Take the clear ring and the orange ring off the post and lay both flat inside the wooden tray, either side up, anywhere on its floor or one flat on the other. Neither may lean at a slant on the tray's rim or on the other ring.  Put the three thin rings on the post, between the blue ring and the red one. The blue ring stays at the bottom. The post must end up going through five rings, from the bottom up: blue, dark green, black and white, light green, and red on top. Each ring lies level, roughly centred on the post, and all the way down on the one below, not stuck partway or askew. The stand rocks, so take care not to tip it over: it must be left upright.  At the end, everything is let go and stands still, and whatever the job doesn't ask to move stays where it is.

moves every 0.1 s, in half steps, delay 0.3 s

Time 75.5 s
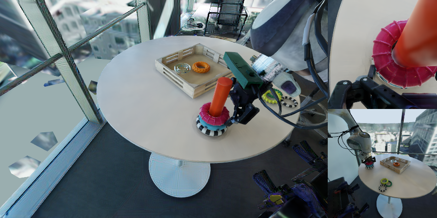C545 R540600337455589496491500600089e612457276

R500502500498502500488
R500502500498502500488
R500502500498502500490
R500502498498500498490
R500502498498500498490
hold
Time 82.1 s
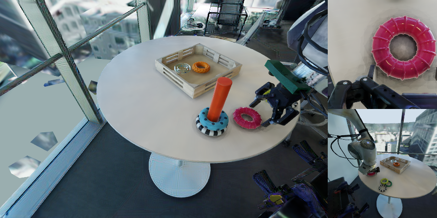C545 R576610343455589496492500600089e618457282

R500504500
R500504500
R498504500
R498504500
R498504500
R498504500
R498504500
R500504502
R500504502
R500504502
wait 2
R499500504
R499500504
R499498504
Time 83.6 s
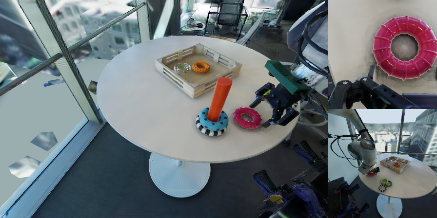C545 R576611343455589496491500600089e617457282

hold
hold
hold
hold
hold
R504478499
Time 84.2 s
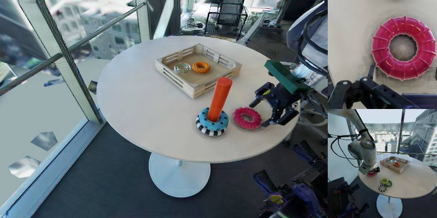C545 R576611343455589496491500600089e618457281

R510456500
R515414508
R520374511498498502500
R542388532494472511500
R562416544489448518500
R588462567485428521500
R604502590483418521500
R606532604483412519500
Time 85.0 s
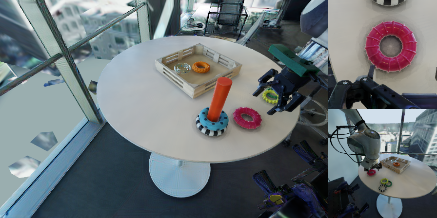C545 R579599348456589492483500599089e623455278

R603552611482406515500
R598560614480404515500
R594558614480404513500
R579548598482418511500
R565538585485432509500
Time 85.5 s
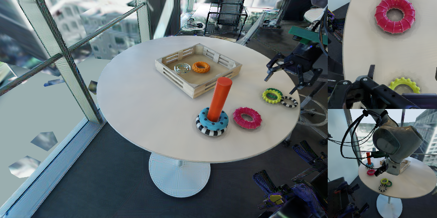C545 R597595364455582464439500579089e625463295

R539522554489456506500
R521506531492474501500
R512494512494484499500
R509484503496490499500
R508482497496492499500
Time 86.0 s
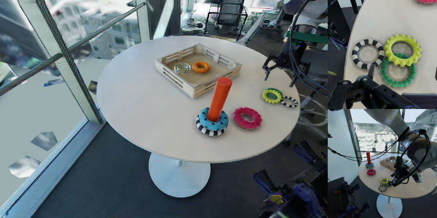C545 R610603379468575443412499548089e624485318

R507484495496494499500
R507488495498494498500
R505494495
R503500495
hold
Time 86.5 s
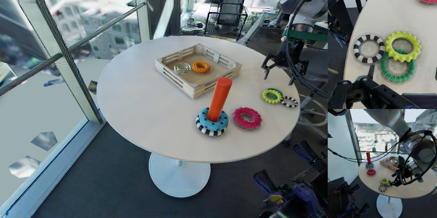C545 R610603381471574440410500544089e624488320

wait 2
R492516491
R488528486
R485536484
R485540484
R488538488
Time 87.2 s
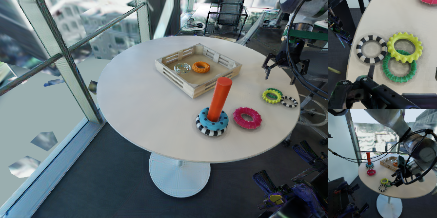C545 R611602380472574439409500542089e624488320

R489532492
R491524495
R491522495
R491522495
R489524496
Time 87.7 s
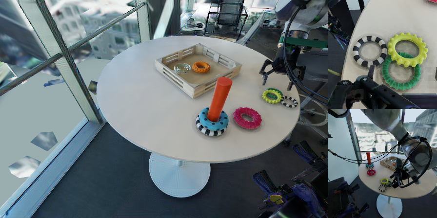C545 R609608377472573437409501541089e623490321

R489522496
R489518498
R492514499504504499500
R492510501504504501500
R492508503504504501500
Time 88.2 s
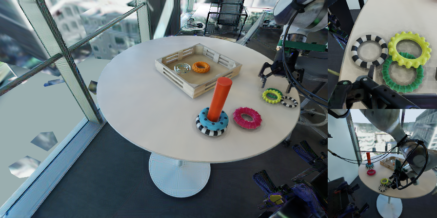C545 R609610376473573437409501541089e623490321

R492508503504504501500
R492508503504504501500
R492508501504504501500
R492504501
R496500499
hold
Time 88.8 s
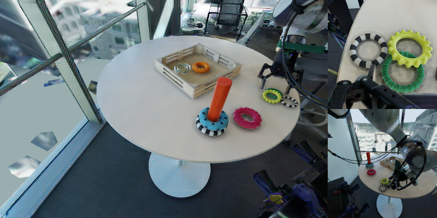C545 R609611376472574438409501542089e623490321

R502494500
R502494500
R502494500
R500494500
R500494498
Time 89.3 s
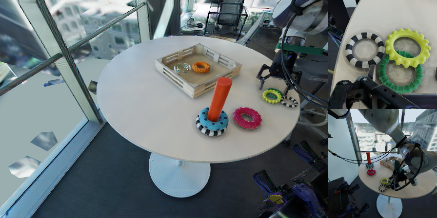C545 R608612376472574439410500543089e622490321

R500496498
hold
hold
hold
hold
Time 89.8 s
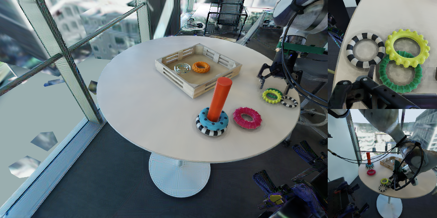C545 R608612376471574439410500543089e622490321

R500502500500500500461
R500502500500500500461
R500502500500500500463
R500502500500500500473
R502504500500500498482
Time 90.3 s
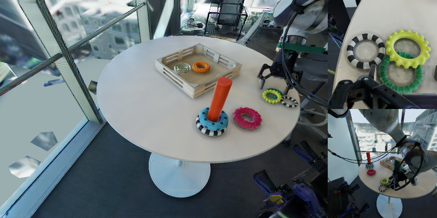C545 R608612376471574439410500543082e622489321

R502506500500500498486
R500506500500500498486
R500506500500500498486
R500506500
R500506500
R500506500
R500506500
R505496507
R511484514
R524482535
R535478553
R544478570
R549480577
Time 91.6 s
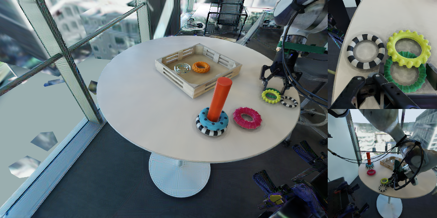C545 R608611376471574440410500543064e622490321

R550466571
R547452565494498499490
R520420537495504497490
R494394513497510494490
R445384475501528492490
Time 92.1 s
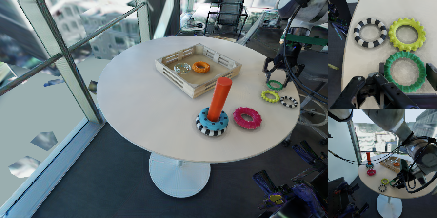C545 R614607386470576441410499544064e625493323

R405376441505544491490
R376374411507558491490
R364376389509566492490
R364380377508570497490
R367382372506572501490
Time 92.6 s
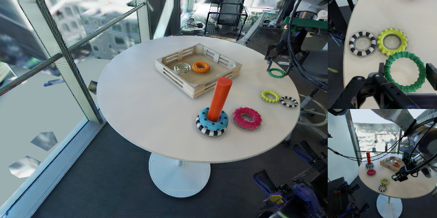C545 R608593388466578447417501555064e625485318

R371384371503572506490
R374386375501572508490
R375386379498572511490
R373384383496570513490
R374392387494568515490
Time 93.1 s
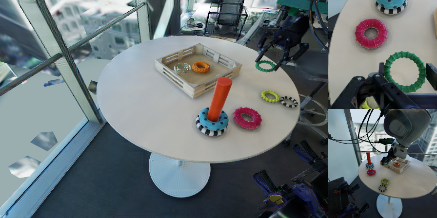C545 R581575372451581468445500584064e624461290

R375400391495564517490
R381426396496544515490
R386450401498526511490
R392472412497514507490
R394486424499508504490
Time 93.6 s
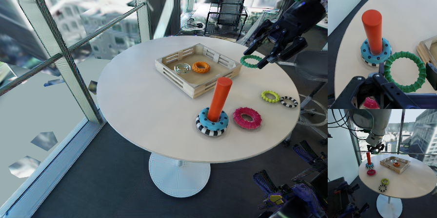C545 R556559353437577489483500599064e632450264

R419502451498506502490
R444514471
R470516493
R483518507
R486508512
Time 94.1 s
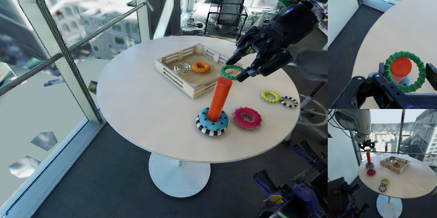C545 R537558336435575494490500600064e634450255

R484498513
R484490513
R482484511503498506490
R484484511
R486488511
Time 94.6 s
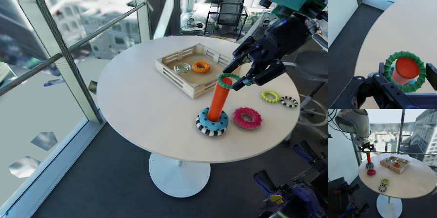C545 R537563335435576494492501600064e633450256

R491494508
R495500505
hold
hold
hold
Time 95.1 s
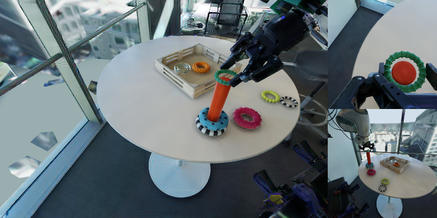C545 R534560336433574495492500600064e632450257

hold
R502496498
R501496496
R501496496
R501498496
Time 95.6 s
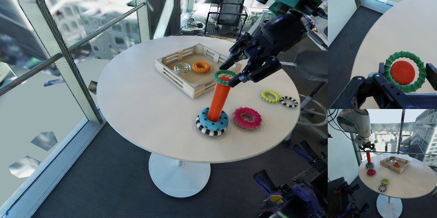C545 R534561337434575495492500600064e632450257

R502496498
R502496498
hold
hold
hold
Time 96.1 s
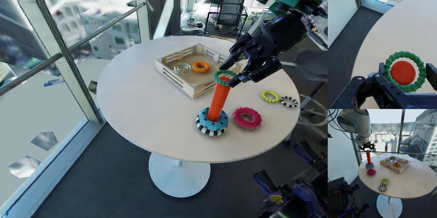C545 R534561336433574494492500600064e632450257

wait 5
R502502498
R502504498
R502504498
R502512498
R502520500
R500526500
R499530504
R497550507
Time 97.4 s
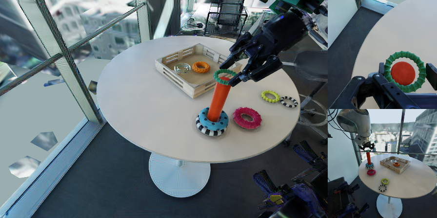C545 R534561336433574494492500600064e632450257

R494568511
R494590513
R496616513
R496630513501502494490
R492628515501502494490
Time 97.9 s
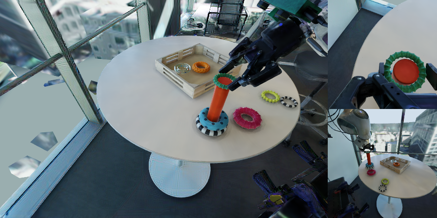C545 R534564336432573494491500600064e630450259

R488596516503502493490
R485582519503502495490
R485570519505502495490
R487566516505502495490
R490560516505502495490
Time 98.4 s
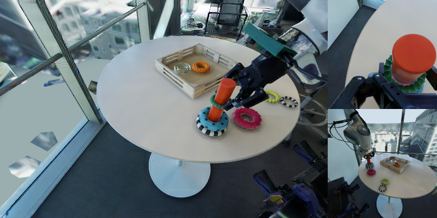C545 R535582335432573492491502600064e621453268

R490556514503500495490
R492550513503500495490
R492546513503502495490
R492544513503502495490
R492538511503502495490
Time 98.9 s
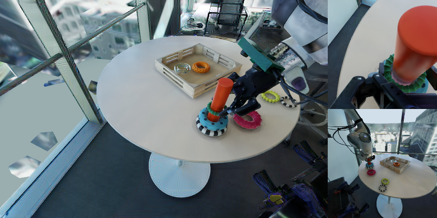C545 R535590336432573493491502600064e616455274

R494538511503500495490
R494538511503500495490
R494534511503502495490
R494530511503502495490
R494526511503502495490
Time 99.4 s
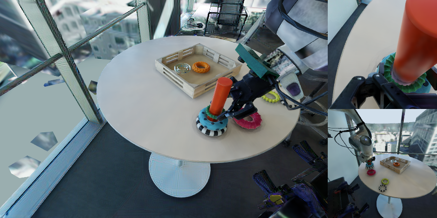C545 R534594336432573493491502600064e614457277

R493522509503502495525
R493518509503502495525
R495518509503500495525
R495518509503500495516
R497514507503500495508
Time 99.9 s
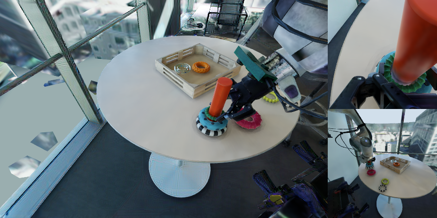C545 R534596336432573493492502600068e613457278

R498510502
hold
hold
R502496502
R502494502
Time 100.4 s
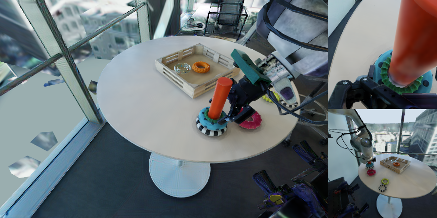C545 R534598337433574494492500600089e611458279

R502494500
R502496500
R502496500
R502496500
R502496500
R502496500
R502496500
R502496500
R502496500
R502496500
R502496498
R502498498
R504500497
R503500495
R503500495
R501500496
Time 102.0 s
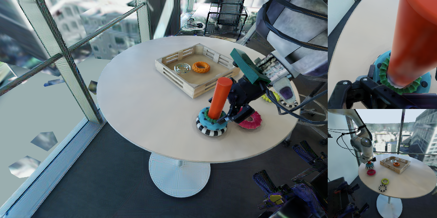C545 R533598338433574495492500600089e611458279

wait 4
R522494500
R545488503
R584478508
R614470514
R646476526498500502500
R664486536
R674500544498502502500
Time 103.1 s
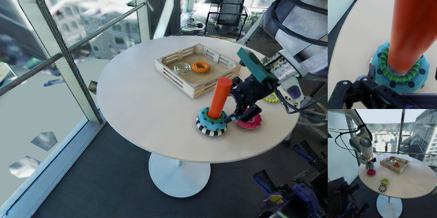C545 R540597339434575496493500600089e614457278

R676510548
R673518550498502500500
R669520553498502500500
R669524555
R670530559498500498500
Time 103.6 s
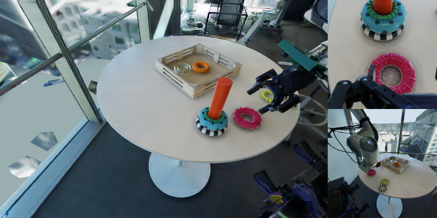C545 R571596347433574498496500600089e625454277

R669534567497500496500
R670538571497500496500
R642540564
R618540553495498497500
R573536537495496495500
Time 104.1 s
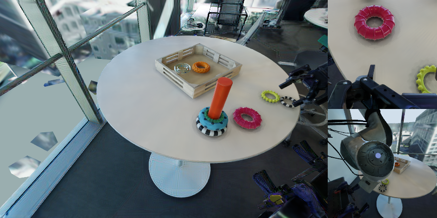C545 R603597356432573502501499600089e632456282

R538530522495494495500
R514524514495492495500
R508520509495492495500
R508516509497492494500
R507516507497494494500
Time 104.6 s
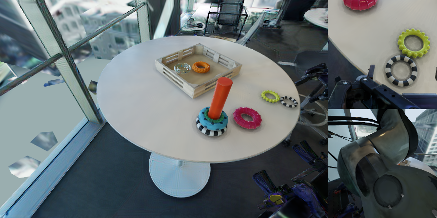C545 R620600363432573504504499600089e635459290

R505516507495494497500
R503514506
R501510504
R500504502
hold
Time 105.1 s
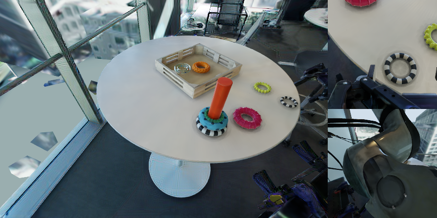C545 R621601364433574501501499600089e634460292

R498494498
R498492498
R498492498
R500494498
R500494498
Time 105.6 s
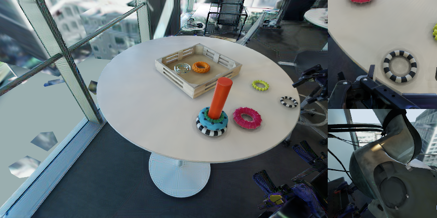C545 R621603364433574499500501600089e634462295

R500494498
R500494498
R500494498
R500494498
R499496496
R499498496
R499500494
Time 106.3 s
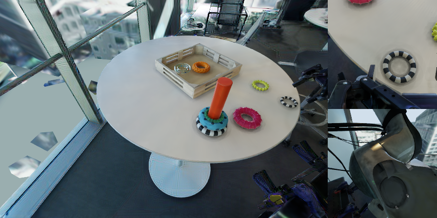C545 R621602365433574499500501600089e634461294

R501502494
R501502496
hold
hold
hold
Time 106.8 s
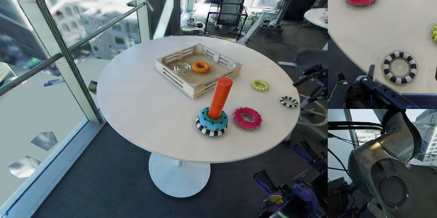C545 R621602364433574499500501600089e634461294

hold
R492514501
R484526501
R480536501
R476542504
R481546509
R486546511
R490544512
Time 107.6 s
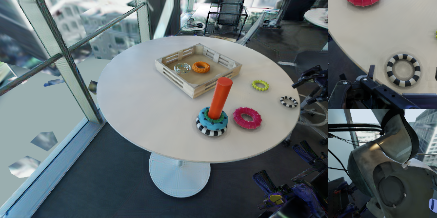C545 R619603363432574498500502600089e634461294

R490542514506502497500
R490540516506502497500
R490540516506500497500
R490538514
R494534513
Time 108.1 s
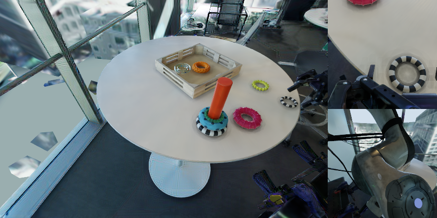C545 R617606362432574498500503600089e633463296

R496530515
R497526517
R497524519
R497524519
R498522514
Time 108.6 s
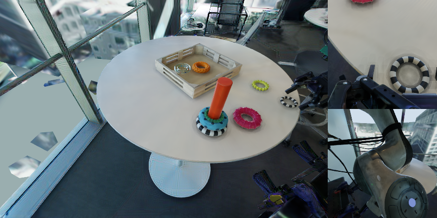C545 R616608362432574498500502600089e632464298

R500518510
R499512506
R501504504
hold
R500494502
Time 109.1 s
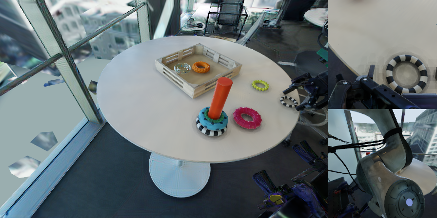C545 R616611363433574500500501600089e631465300

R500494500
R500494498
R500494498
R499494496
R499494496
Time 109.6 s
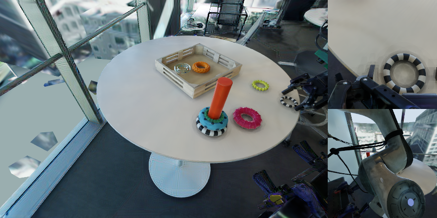C545 R616612364433575500500500600089e630466301

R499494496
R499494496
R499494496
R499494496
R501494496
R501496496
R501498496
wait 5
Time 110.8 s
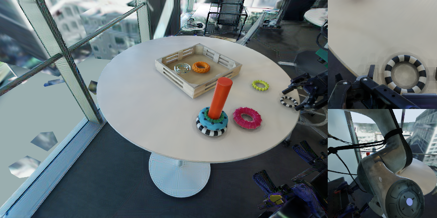C545 R615611364433574500500500600089e631465300

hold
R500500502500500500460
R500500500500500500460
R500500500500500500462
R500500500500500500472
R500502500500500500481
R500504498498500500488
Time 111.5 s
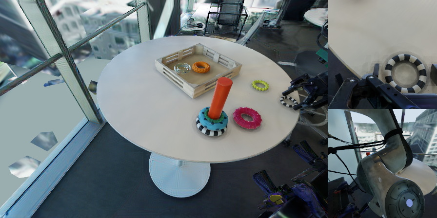C545 R616611364433574500500500600073e631465300

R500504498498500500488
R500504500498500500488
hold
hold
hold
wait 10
